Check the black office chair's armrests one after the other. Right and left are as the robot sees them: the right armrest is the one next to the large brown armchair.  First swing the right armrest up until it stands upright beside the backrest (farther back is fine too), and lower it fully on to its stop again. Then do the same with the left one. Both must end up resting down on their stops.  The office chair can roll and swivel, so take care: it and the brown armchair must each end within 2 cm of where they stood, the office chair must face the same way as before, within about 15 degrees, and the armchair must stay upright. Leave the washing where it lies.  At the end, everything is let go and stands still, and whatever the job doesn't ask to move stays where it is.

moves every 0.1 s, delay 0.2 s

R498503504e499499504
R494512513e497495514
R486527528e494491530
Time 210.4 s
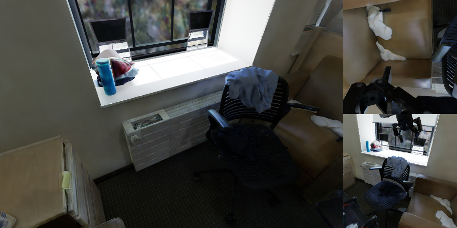C541 R742543390514594532406523474088e722479249

R477546544501501501500e490487550
R468567555500503503500e487486569
R462587561500504504500e485489586
R459603561499505506500e485495598
R458615556499505508500e486503605
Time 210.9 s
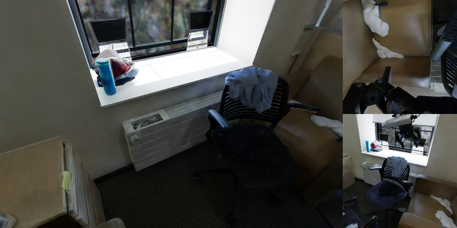C541 R735556401513593533406523473088e721477262

R456621547499506510500e488513607
R457622536499507511500e491522603
R458618524499508512500e494530596
R461607514499508512500e496534585
R466591508499508511500e499535571
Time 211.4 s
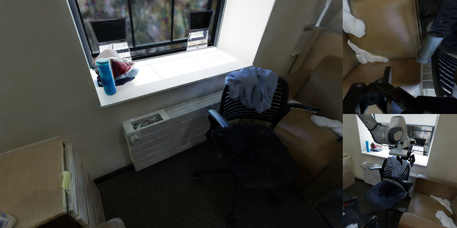C541 R717600418505595531404513477088e717479297

R473570505500508510500e500531555
R481545506501507507500e501523537
R490521508501505505500e502513520
R496505509501504503500
R500497509501503502500
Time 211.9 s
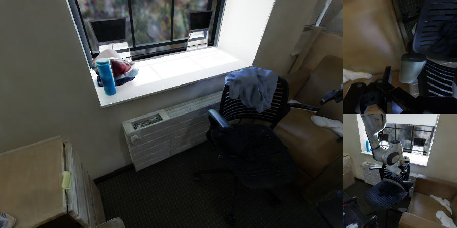C541 R706632417496596529401502483088e716489320

R500495507501502502500
R500496505
R500497504
R501497503
R500498502
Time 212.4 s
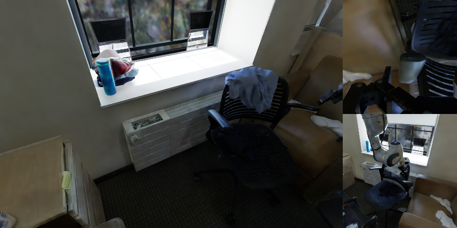C541 R705632419495595530401500485088e716490322

hold
hold
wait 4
R502512502504500500500
R502523504507500500500
R502532507511500501500
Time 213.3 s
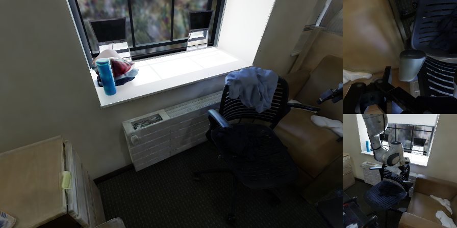C541 R705632420495595531401499486088e717491323

R501537507512500501500
R500535506512499501500
R500526505510499500500
R499520506508498500500
R499514507506498500500
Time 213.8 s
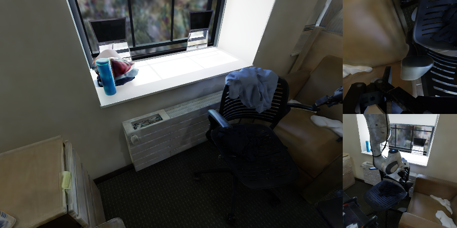C541 R706641423493591542401498487088e717498331

R498510508506498500500
R499509509505499499500
R499509508505499499500
R499510508504498499500
R498510508503498499500
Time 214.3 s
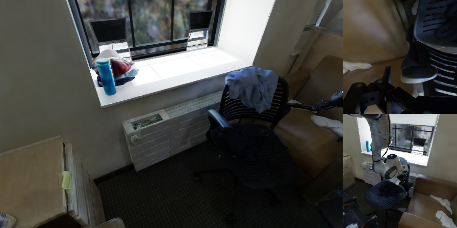C541 R706647424493588547401498487088e717503336

R499508507503498499500
R499505506502499499500
R499503504
R499501503502499499460
R499501502502499499460
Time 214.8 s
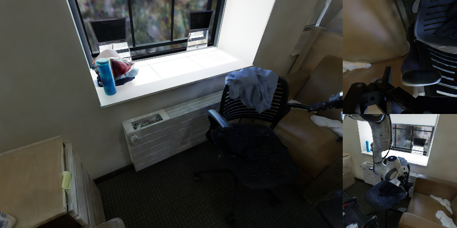C541 R705649425492587548401498487088e717506339

R499501502502499499460
R499501501502499499460
R499501501501499499460
R499501500501499500460
R498501500500499500460
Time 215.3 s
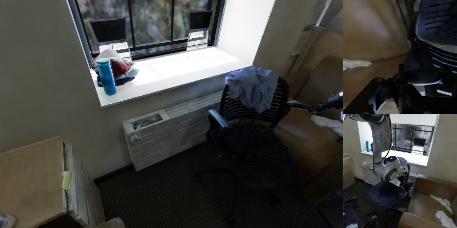C541 R706649426493587549401499487054e716507339

R498501500500499500460
R498501500
R498501500
R498501500
R498501500
R498501499
R498501499
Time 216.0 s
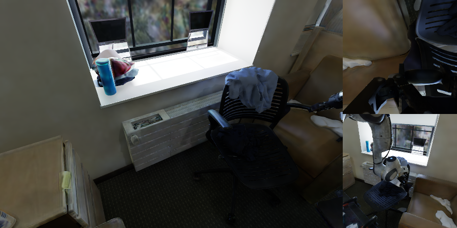C541 R706649426493587550401500486054e716507339

R498501499
R498501499
R498501499
R498501499
R498501499
R498501499
R500489500501500500490
R502476501502500501490
R501467506504500501490
R501458510505500501490
R500449516507500501490
R500442519508501502490
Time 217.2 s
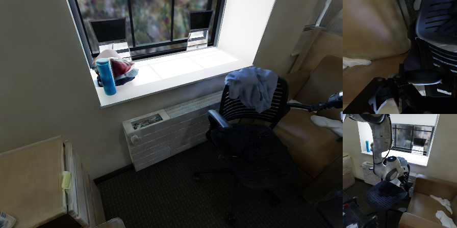C541 R706649427493586550401500486053e716507339

R500442522508501502490
R500443522508502503490
R500447523508502503490
R500450524508502503490
R500451527509502503490
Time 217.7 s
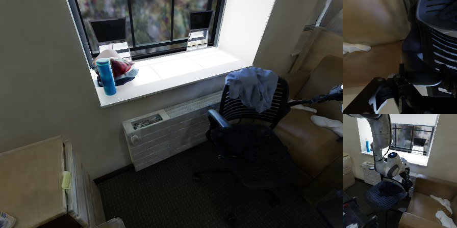C541 R705639434492583556401501484054e716503336

R500450529509502503490
R500451532510502503490
R500451533510502503490
R499453534510502503490
R499454534510502503490
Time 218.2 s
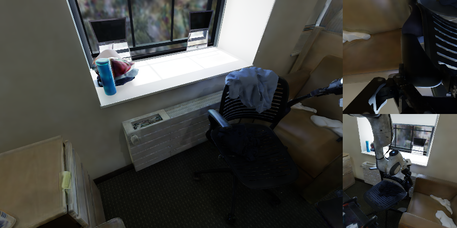C541 R704632441491579560401501484054e716503336

R499456534509503503490
R499458534509503503490
R499460533506503503490
R499462533504503503490
R499464532500503502490
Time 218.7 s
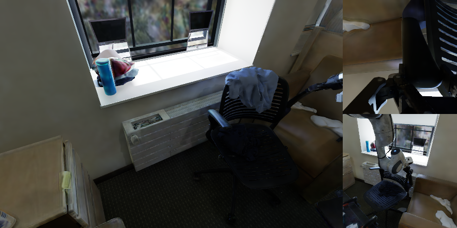C541 R703629447490577564401501484054e716504337

R499466531496503501490
R499468529494503501490
R500471527493503501490
R500473524494503501490
R500474522495503501490
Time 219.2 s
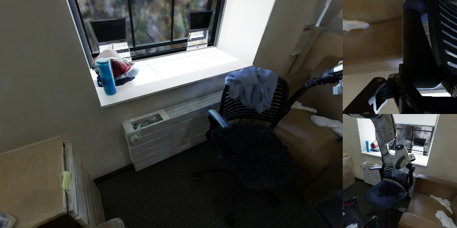C541 R701626454491580559401502483054e716504337

R500476522496503502490
R500477523496503502490
R499479524496503502490
R499480525496503502490
R499482525497503502490
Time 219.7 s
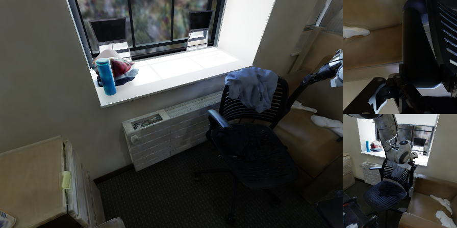C541 R701625459493586550401502483053e716504337

R498483526497503502490
R498484526497504502490
R497486527496504502490
R497487527496504502490
R497488527496504502490
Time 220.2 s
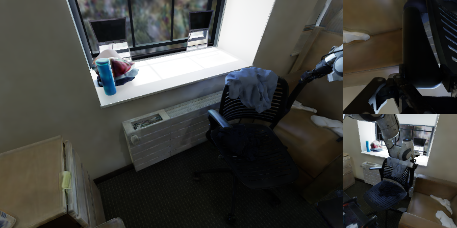C541 R700624463494590543401502483053e716506339

R497489526496504502490
R497491526496504502490
R497492525496504502490
R497493525496504502490
R497495525496504502490
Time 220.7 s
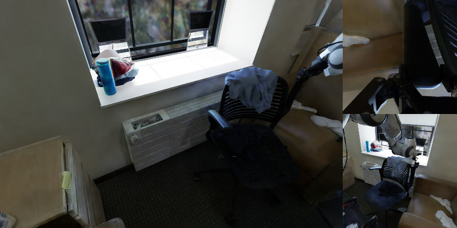C541 R699624468496593535402502483053e715511342

R497496525496504502490
R497497524496504502490
R497498524495504502490
R497500524495504502490
R497501524495504502490
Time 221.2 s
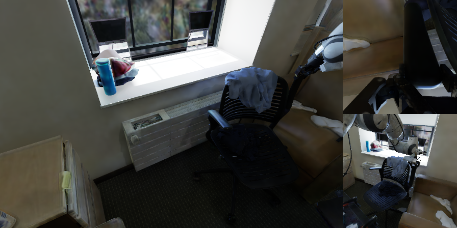C541 R699624472497596528402502483053e714516345

R497501520497504503490
R498502515499504503490
R499503510500504503490
R501504505500504503490
R503506502500504503490
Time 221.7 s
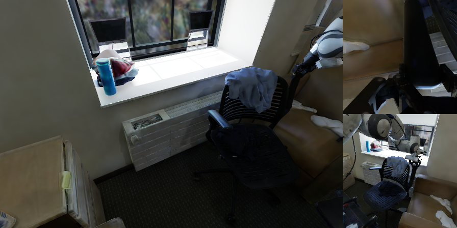C541 R698625477498597524402502483054e713523349

R504509500500504503490
R504509499500504503490
R504509499500504503490
R504509499500504503490
R504509499500504503490
R504509499500504503490
R504509499500504503490
R504509499500504503490
R504509499500504503490
R504509499500504503490
R505509492502504504490
R506509485504504504490
R506509477506504504490
R507509467506504504490
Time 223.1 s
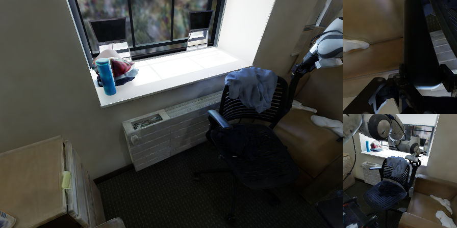C541 R698625477498597524402502483054e713524349

R508509459505504504490
R509510451503504504490
R508511446502504504490
R508512443501503504490
R507513443501503504490
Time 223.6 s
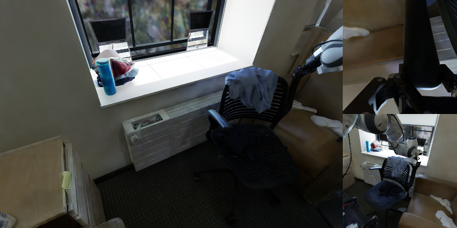C541 R698625476496592540401503483054e714517346

R507514444500503504490
R506515445500503504490
R506516447499503503490
R505516448499503503490
R505517449499503503490
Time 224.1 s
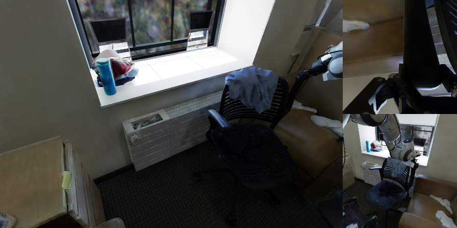C541 R699624469494586550401503483054e715510341

R505518450499503503490
R505519451497503503490
R504520451496503502490
R504521451494503502490
R504521451493503502490
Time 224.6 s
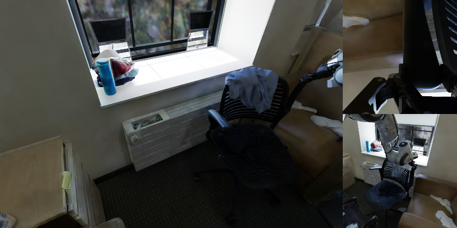C541 R700624463492582557401502483054e715507339

R503522451493503502490
R503522451493503502490
R503522451493503502490
R503523450493503502490
R503524450492503502490
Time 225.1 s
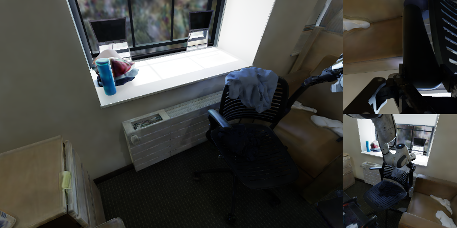C541 R701625456492581558401502483054e715504337

R502525450492503501490
R502525450492503501490
R502526451492503501490
R502527451492503502490
R501529453493503502490
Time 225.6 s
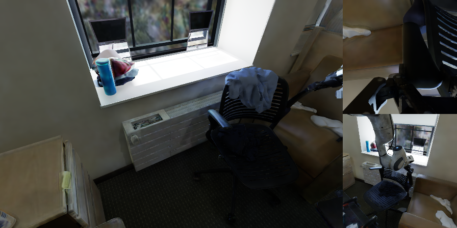C541 R703629447492582557401502483053e715502335

R501530456493503502490
R500531459494503502490
R500531463494503502490
R499532465495503502490
R499533467495503502490
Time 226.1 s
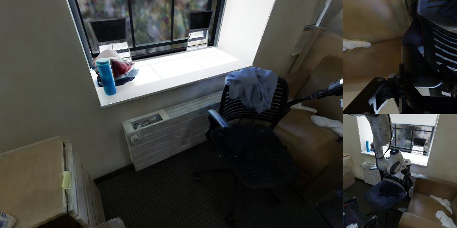C541 R704636436493584554401502483053e715502335

R499533470496503502490
R498532474496503502490
R497528478497503501490
R497523483497503501490
R496519486498503501490
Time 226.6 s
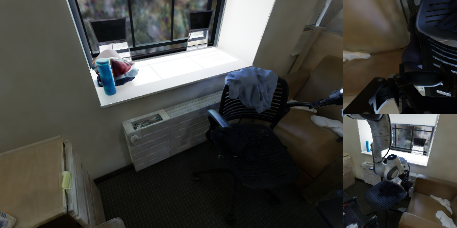C541 R705646428492585552401501484053e715505338

R496516488498503502490
R496515489498503502490
R497515489498503502490
R497518488497503501490
R497520487497503501490
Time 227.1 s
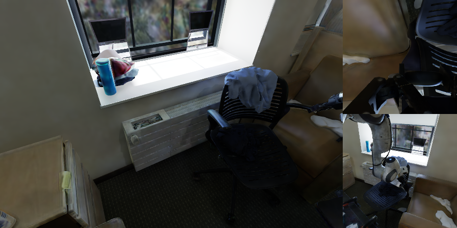C541 R705650426492585551401501483053e714508340

R497520487497503501490
R498520487496503501490
R498520486496503501490
R498520486496503501490
R498520486496503501490
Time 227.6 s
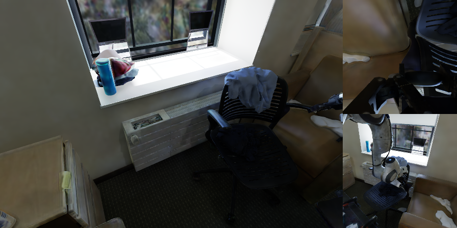C541 R705650426492585553401501483053e714508340

R498520486496503501490
R498520486495503501490
R498520486495503501490
R498511489495503501535
R499502491495503501535
R499502491495503501535
R501497495497504501527
R506486494498504501517
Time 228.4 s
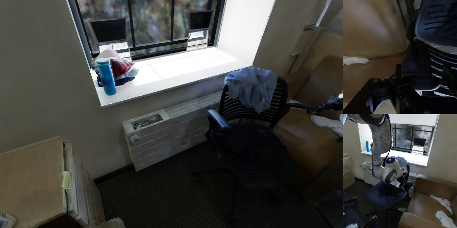C541 R704651425492586551402501483066e714509340

R509476491499505501508
R507463484499505501500
R504452476498505501500
R489447467497505501500
R475446461497505501500
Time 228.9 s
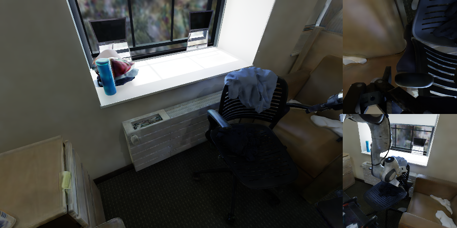C541 R702649424491586551402501482088e712506338

R466455462497505501500
R463465464496506501500
R466474468496506500500
R482481476497506500500
R483485480497506500500
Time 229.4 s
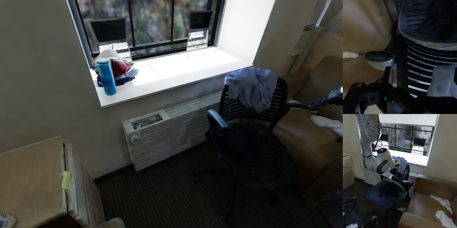C541 R689636417490586550402500481088e705496328

R482487482497506500500
R476488482497506500500
R480488485498505501500
R476489486497504501500
R475491489497504501500
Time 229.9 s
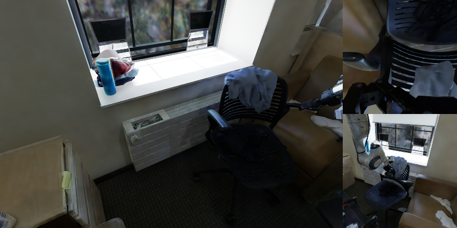C541 R674633411492587549402501482088e693493320

R471491490497505501500
R478492493497504501500
R475495493497504501500
R474498494497505501500
R469500495497506501500
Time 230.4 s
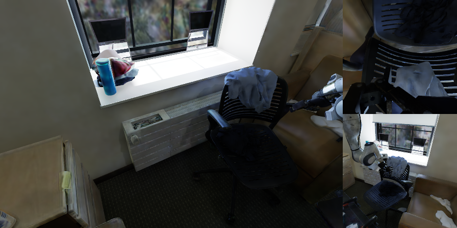C541 R659632406492588547402501481088e683493313

R475501497498506501500
R472503497498506501500
R471504497497506501500
R467505497497506502500
R475503498497506502500
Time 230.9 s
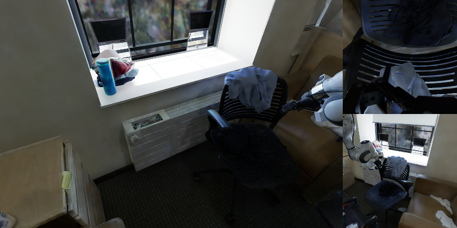C541 R647632404492588546402502481088e674495307

R474504498497506502500
R472505498497506501500
R466506498497507502500
R473505499497507502500
R472506499497506502500
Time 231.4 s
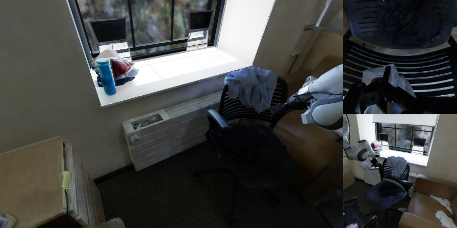C541 R632633401493589544402502480088e665499301

R470507499497506502500
R465507499497506502500
R473505500497506502500
R471506500497506501500
R470507500497507501500
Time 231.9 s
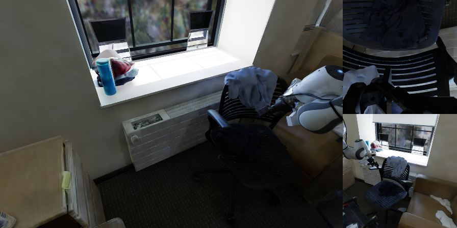C541 R619635399493590543402501480088e658504296

R464508499497506501500
R472507500498506502500
R471508500498506502500
R470509501497506501500
R464508501497506501500
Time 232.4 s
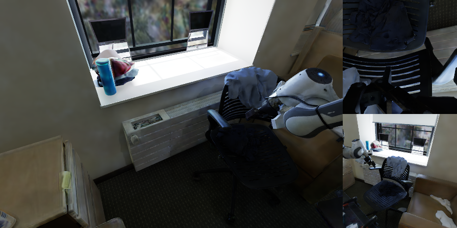C541 R604637397493590542402501480088e652510292

R473506502497505501500
R472507502498505501500
R474507503498505501500
R474507503498506501500
R483505504498505501500
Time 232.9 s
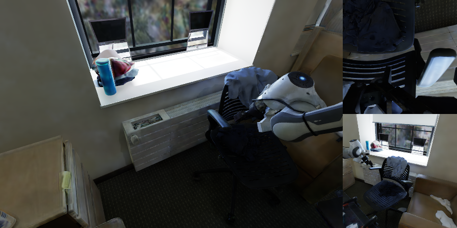C541 R590641395493591542402501481088e647518290

R486504504498505501500
R489504504498505501500
R490503504497506501500
R491502504497506501500
R493501504497505501500
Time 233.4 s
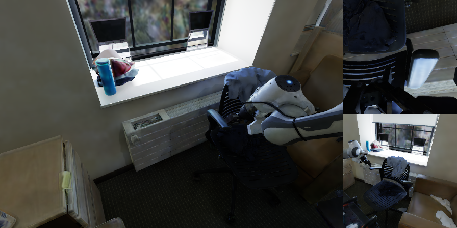C541 R581643394493590542402501481088e644523289

R495501504498505501500
R496501504498505501500
R497502504497505500500
R497502503497505500500
R500500504497505501500
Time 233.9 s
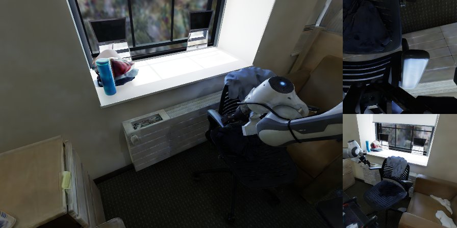C541 R576644394493590542402501481088e642526289

R502499505498506501500
R505499505498506501500
R505499505497506501500
R506499504497505501500
R506498504497505501500
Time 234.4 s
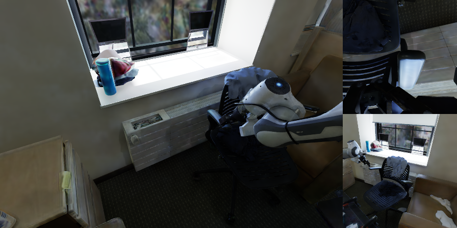C541 R574645394493590542402501481088e642528289

R505498504497504501500
R503498502498503501500
hold
hold
R499499497
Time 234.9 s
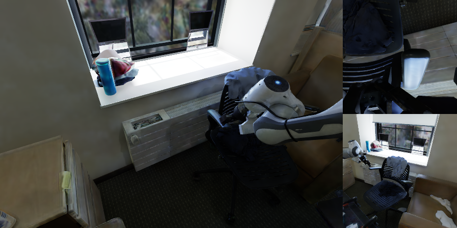C541 R576644396495591541401501485088e642528290

R499499497
R499499497
R500500497
R500500497
R500500497
R500500498
hold
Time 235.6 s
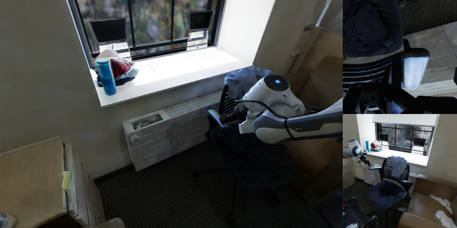C541 R576644395495591541401500486088e642528290

hold
hold
R502501500
R502500500
hold
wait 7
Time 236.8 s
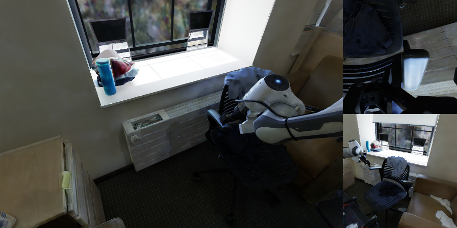C541 R576644395494591540401500486088e642528290

hold
R499511503503500501500
R499522506506500501500
R498530511510500502500
R498534516512500502500
R497534518513501503500
R495527516511502503500
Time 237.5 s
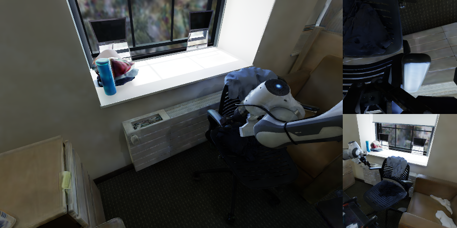C541 R576647395494591542401500485088e642529290

R491521515510502503500
R488516514508501503500
R487512514508501503500
R488511514507501502500
R489510515507501502500
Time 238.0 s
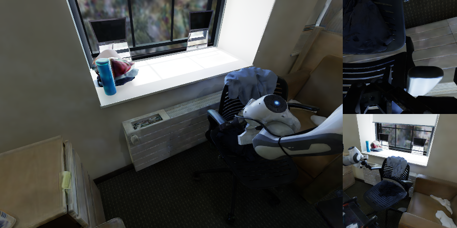C541 R578657398493587550401501484088e639538290

R489510515506501502500
R489511515506501502500
R489509514505501502500
R489507513505501503500
R490505512505501503500
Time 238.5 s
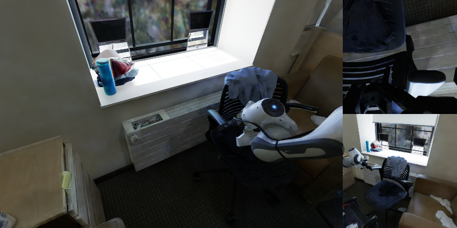C541 R578659399493586551401501484088e638541290

R490504510505501503460
R490504509504501502460
R490504508504501502460
R492505507504501501460
R495504506503501501460
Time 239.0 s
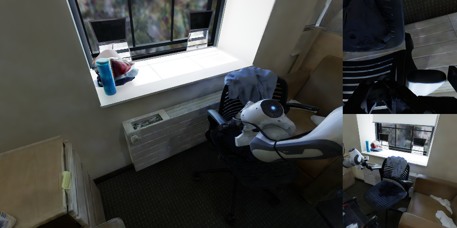C541 R577660401492585553401500485069e638543291

R498503503502500500460
R499503502501500500460
R499503501501500500460
R499503501
R499503501
